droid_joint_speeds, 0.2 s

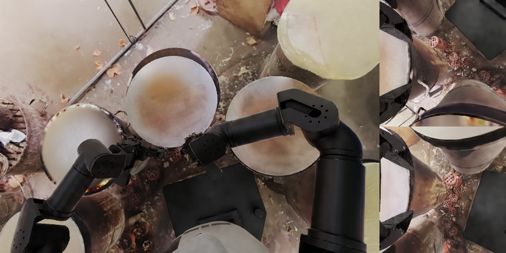R joints 100 -150 -67 -108 43 -13 63, 358 -41 15, 21 4 -98, -28 96 -2, 92. L joints -53 45 -67 -100 -87 -70 -33, 399 144 11, 16 -17 -97, 66 75 -3, 92. Camera 281 -101 967, 14 7 -99, -29 -95 -11

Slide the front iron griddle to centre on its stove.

[-0.01, -0.01, 0.00, 0.05, 0.03, -0.02, -0.03, 0.00, -0.06, -0.04, -0.06, 0.06, 0.02, 0.05, -0.03, 0.00]
